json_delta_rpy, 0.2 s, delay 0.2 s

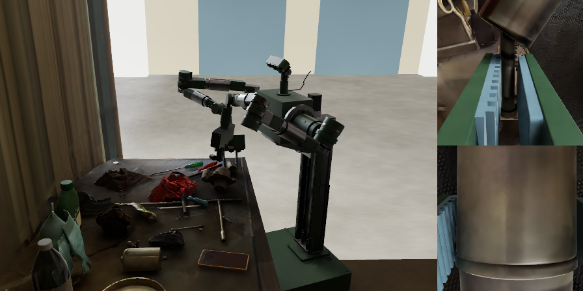R 253 -42 35, 8 41 -91, 98 -18 1, 52. L 358 79 135, 11 -12 -99, -71 -71 1, 8. Camera 947 1676 818, -32 -88 -34, -94 34 0

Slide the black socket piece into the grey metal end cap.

{"right": {"grip": 0.35}, "left": {"position": {"x": -12.4, "y": -7.5, "z": -5.8}, "rotation": {"roll": -0.5, "pitch": -0.4, "yaw": -6.3}, "grip": 0.00}}
